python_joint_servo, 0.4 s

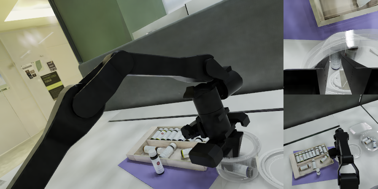R joints -24 148 123 -67 7 -99, 434 -220 30, -7 -10 -99, 96 -27 -4, 24. Camera 74 -336 359, 75 61 -25, 51 -78 -37
arm.servo_j([-0.425, 2.584, 2.153, -1.166, 0.120, -1.727])
arm.gripper.move(0.024)

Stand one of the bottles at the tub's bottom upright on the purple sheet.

arm.servo_j([-0.427, 2.595, 2.136, -1.140, 0.120, -1.728])
arm.gripper.move(0.021)
